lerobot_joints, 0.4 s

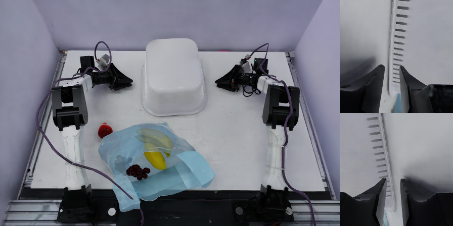R joints -6 151 111 -9 -58 40, 565 -207 20, 43 81 -40, -12 -39 -92, 23. L joints 6 150 111 -11 59 -40, 562 207 33, 42 -82 -39, 11 -38 92, 21. Camera -168 12 974, 51 1 -86, 0 -100 -1
{"right_j1.pos": -5.8, "right_j2.pos": 151.4, "right_j3.pos": 110.7, "right_j4.pos": -9.1, "right_j5.pos": -57.9, "right_j6.pos": 40.5, "right_grip.pos": 24, "left_j1.pos": 5.9, "left_j2.pos": 150.2, "left_j3.pos": 111.4, "left_j4.pos": -11.4, "left_j5.pos": 59.1, "left_j6.pos": -40.0, "left_grip.pos": 22}

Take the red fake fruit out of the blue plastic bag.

{"right_j1.pos": -8.4, "right_j2.pos": 131.5, "right_j3.pos": 89.0, "right_j4.pos": -9.7, "right_j5.pos": -48.7, "right_j6.pos": 34.1, "right_grip.pos": 36, "left_j1.pos": 5.9, "left_j2.pos": 150.2, "left_j3.pos": 111.4, "left_j4.pos": -11.4, "left_j5.pos": 59.1, "left_j6.pos": -40.0, "left_grip.pos": 23}
